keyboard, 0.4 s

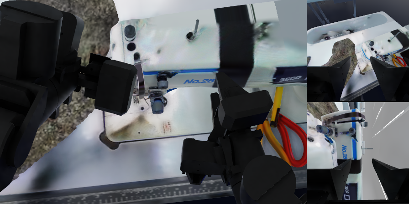R 97 611 230, -24 16 96, 2 -98 17, 54. L -102 558 260, 19 72 67, 96 0 -28, 48. Camera 847, 0 95 33, 100 0 0

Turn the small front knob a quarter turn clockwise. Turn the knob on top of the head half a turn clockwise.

R> a41 f23 s27 i19 q14 l35 x17 L> d41 w5 k2 e6 x12
